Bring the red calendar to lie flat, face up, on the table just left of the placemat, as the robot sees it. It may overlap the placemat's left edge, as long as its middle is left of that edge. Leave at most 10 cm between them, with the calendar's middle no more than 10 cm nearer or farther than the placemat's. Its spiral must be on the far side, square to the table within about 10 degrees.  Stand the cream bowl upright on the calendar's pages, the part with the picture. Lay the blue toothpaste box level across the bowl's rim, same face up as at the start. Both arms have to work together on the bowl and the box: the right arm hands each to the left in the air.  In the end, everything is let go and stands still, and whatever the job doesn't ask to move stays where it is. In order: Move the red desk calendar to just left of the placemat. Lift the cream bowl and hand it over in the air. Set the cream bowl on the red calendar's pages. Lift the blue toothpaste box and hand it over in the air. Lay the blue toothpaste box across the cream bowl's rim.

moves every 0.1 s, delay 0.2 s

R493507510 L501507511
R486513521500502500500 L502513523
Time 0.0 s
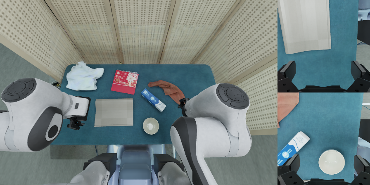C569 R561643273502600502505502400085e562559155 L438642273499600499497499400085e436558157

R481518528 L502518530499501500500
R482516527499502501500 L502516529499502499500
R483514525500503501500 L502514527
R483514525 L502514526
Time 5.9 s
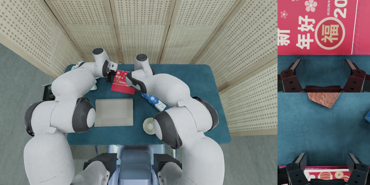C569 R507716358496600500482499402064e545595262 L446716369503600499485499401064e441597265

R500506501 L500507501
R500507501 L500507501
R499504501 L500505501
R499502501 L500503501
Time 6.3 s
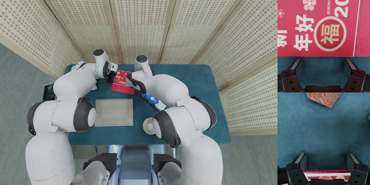C569 R507719358496600500482499402064e545597263 L446719369503600499485499401064e441599266

R499502500 L500503501
R499502500 L500503501
R499502500 L500503501
R499502500 L500503501
R499502500 L500503501
R500502500 L500503501
R499502500 L500503501
R499502500 L500503501
R499502500 L500503501
R499502500 L500503501
R499502500 L500503501
R499501500 L500501501
R499499501 L501499501
R497499501 L502499501
R495499501 L504499500
R495500501 L505499499
R496499501 L504499499
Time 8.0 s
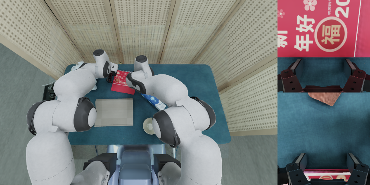C569 R506720359496600500482500402064e545598263 L447719369503600499485500401064e441599266

R497499500 L503499499
R496499500 L504499499
R496499500 L505499498
R494499500 L506499498
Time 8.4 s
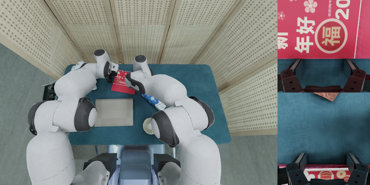C569 R505720359496600500482500402064e544598263 L448719369503600499485500401064e441599266

R493499501 L507499498
R492500501 L509499498
R490499501 L510499497
R489498501 L511499497
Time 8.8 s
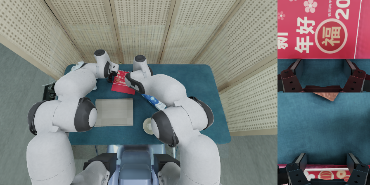C569 R505720359497600500482499402064e544599263 L448719369503600499485500401064e441599266

R489493501 L511492497
R489487501 L511486497
R490477501 L511477497
R490469500 L511474496
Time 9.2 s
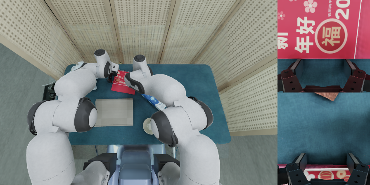C569 R505719359498600500482499402064e544598263 L448717370502600500485500401064e442598266

R490467499 L511472496
R490468499 L511472495
R490481499 L511484495
R490493499 L511496495
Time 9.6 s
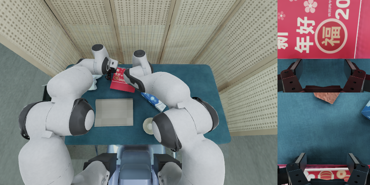C569 R505708360498600500482500402064e544593261 L448706370502600500485500401064e441593263

R490501499 L511504496
R490498501 L511501498
R490495501 L511498498
R490495501 L511498497
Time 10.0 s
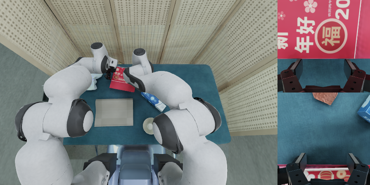C569 R505706359498600499482499402064e544592260 L448704369502600500485500401064e441591262

R490496500 L511499496
R490496500 L511499496
R490496500 L511499496
R490496500 L511499497
R490496500 L511499497
R490496500 L511499497
R490496500 L511499497
R482492495 L503495491
R474489489 L496491485
R466489483501499502500 L487492479
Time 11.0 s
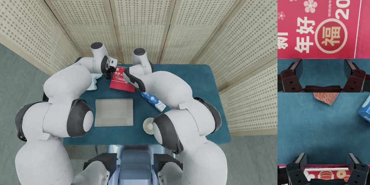C569 R505706359498600500483499402064e544591259 L447704369502600500486500401064e441590262

R465492482 L486496477499499498500
R465496482501499502500 L486500476
R465497482501499502500 L486500476500499498500
R463496481501498502500 L484498475500498498500
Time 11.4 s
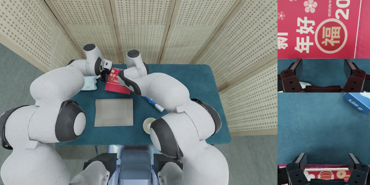C569 R495704353498600500484499401064e541588256 L438702362502600499487499401064e438584258

R463496481 L484499475
R464496481501499502500 L485500476
R464495482501499502500 L485500476500499498500
R464495482501498502500 L485500476
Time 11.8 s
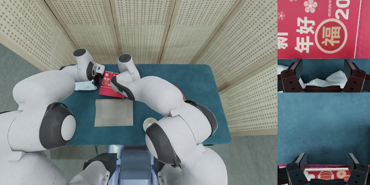C569 R484704345498600499486499401064e537586254 L426702353502600499489499401064e434578253

R463495481 L485499476500499498500
R464496481501499502500 L485499476500499498500
R464496481501498502500 L485500476
R464496482 L485500476500499498500
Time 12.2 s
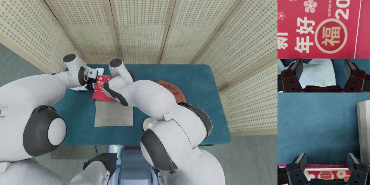C569 R474704338498600499488499401064e533585251 L416702345502600499491499400064e431574249

R463496481 L485500476500499498500
R463496481501499502500 L485500476500499499500
R463496482501498502500 L485500477500498499500
R464496483 L485500477
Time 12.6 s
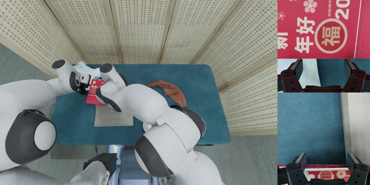C569 R462704330498600499490499400064e529585249 L404702335502600500493500400064e427570244

R463496482501499502500 L485499478499499498500
R462496481 L485499477
R463496482501498502500 L485500477500499498500
R463496482501498502500 L485501477500498498500
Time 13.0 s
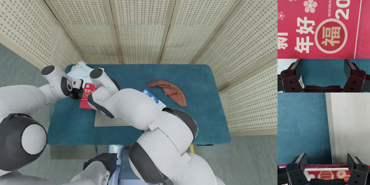C569 R451704322498600500493499400064e524585246 L392702326502600500496500400064e424568240

R463497482 L485501477
R463496481500499502500 L485500478500499498500
R463496482500498502500 L485499477
R463496482 L485500477500499498500
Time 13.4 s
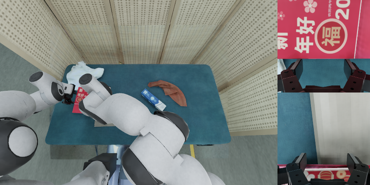C569 R438704313499600500495500400064e519587244 L379702316502600500498500400064e420566236

R462496482501499503500 L485500478499499498500
R463496482501499503500 L485501478499499498500
R463496482501498502500 L486501478499499498500
R465498483 L488502479500499498500
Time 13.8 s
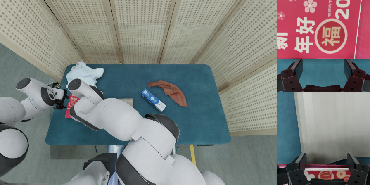C569 R426704305498600500497500400064e513590241 L368702306502600500500500400064e417565233

R466501484 L489505481
R471507487500499503500 L494512485500499498500
R475511490500499503500 L498518488
R480515494500500503500 L503522494
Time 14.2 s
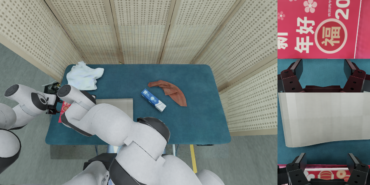C569 R416706297499600500500500400064e508595239 L357703298502600500503500400064e413565231

R483514496501500503500 L506520497
R485511498501500503500 L508516498
R487503499501500503500 L510510499
R488501499501500503500 L511508499
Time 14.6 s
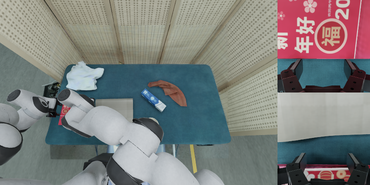C569 R412713295499600499500499400064e505600240 L354711295502600500503500400064e410568234

R488502499501500503500 L512508499
R488504498501500503500 L511510499
R487504499501501503500 L511510499
R488499499501500503500 L511506500
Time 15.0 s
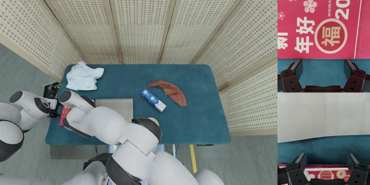C569 R412717294499600499500499400064e504602240 L353715294502600500503500400064e408570236

R489499500501500503500 L512506500
R489500500501500503500 L512507499
R489502500501500503500 L512508500
R489499500501500503500 L512505500
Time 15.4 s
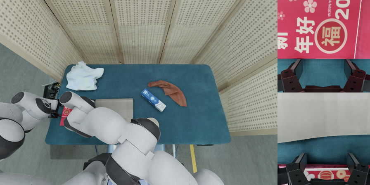C569 R411719294499600500500500400064e503604240 L353717294502600500503500400064e407571237

R489497500501500503500 L512502500
R489497499500500503500 L512501500
R489497499500500503500 L512501500
R489497499500500503500 L512502499
R489497499501500503500 L513502499
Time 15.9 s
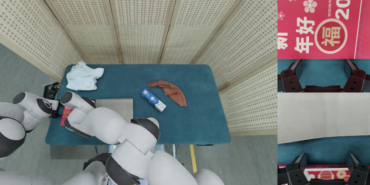C569 R411720294499600500500500400064e503604240 L353718294502600500503500400064e407572238

R489497499501500503500 L513502499
R489497499501500503500 L513502499
R489497499500500503500 L513502499
R489497499500500503500 L513501499
R489497499500500504500 L513501499
R489497499501500504500 L513501499
R489497499501500504500 L513501499
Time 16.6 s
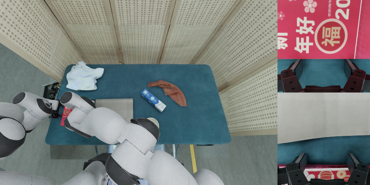C569 R411720294500600500500500400064e503605240 L353718294502600500503500400064e407572238

R489497499501500503500 L513501499
R489497499500500503500 L513502499
R489497499500500503500 L513502499
R495497499500500503500 L507500499
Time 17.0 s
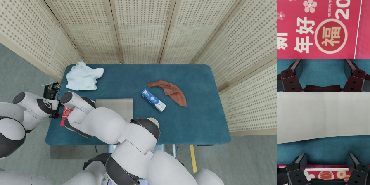C569 R411720294499600500500500400064e503604240 L353718294502600500503500400064e407572238

R500496499501500503500 L502499499
R503484499501500503500 L498495500
R506473499 L493492500
R507459499 L493477500
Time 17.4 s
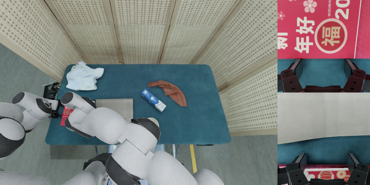C569 R411719294497600500500500400064e504602240 L352718294503600500503500400064e407572237

R507455498 L496465498
R511461496499498500500 L501459498
R516468495499496500500 L503464498499499500500
R524482494500493501500 L508474499499496500500
